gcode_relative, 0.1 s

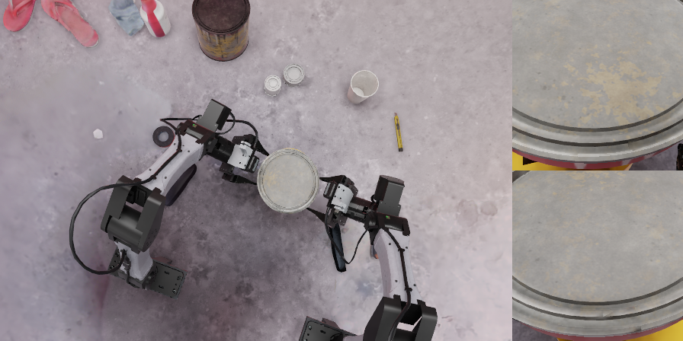R 355 -84 279, 5 88 -47, 100 -6 1, 85. L 370 85 279, -5 -87 -49, -100 6 -1, 84. Camera 235 35 1291, 12 5 -99, 34 -94 -1

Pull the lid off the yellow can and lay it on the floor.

T1 G91 G1 X-11.5 Y-0.3 Z-0.1 A-0.2 B0.2 C0.1 S82.8
T2 G91 G1 X-11.7 Y0.7 Z-0.3 A0.2 B0.1 C0.0 S83.4
